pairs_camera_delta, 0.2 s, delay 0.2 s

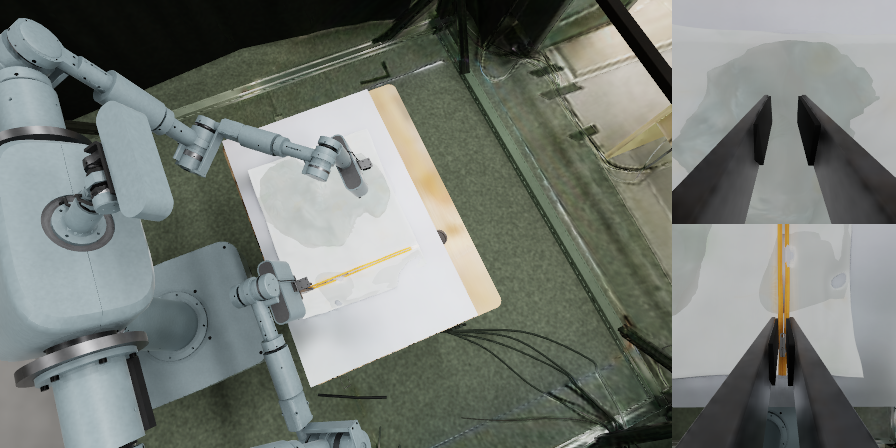R -83 180 1133, 39 9 92, 37 90 -25, 7. L 70 -130 1198, 28 16 95, 37 89 -26, 25. Camera 1168, -1 -28 -96

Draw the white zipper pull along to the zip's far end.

R: position x=+49 y=-18 z=+4 rotation rx=+0.2 ry=+0.3 rz=+0.0 grip=-7 | L: grip=-1
